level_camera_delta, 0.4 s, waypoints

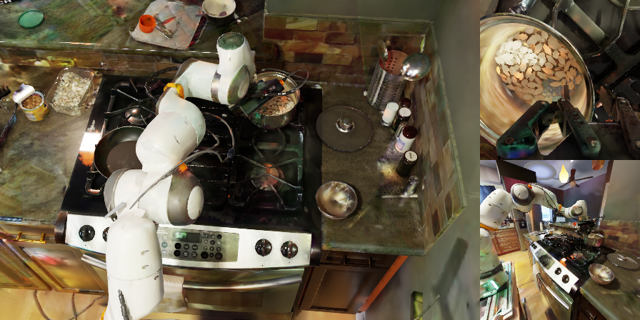R 27 1217 955, 16 98 11, -79 20 -58, 45. Camera 1551, -1 85 53, 100 1 0

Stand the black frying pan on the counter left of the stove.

R490461494499500501499
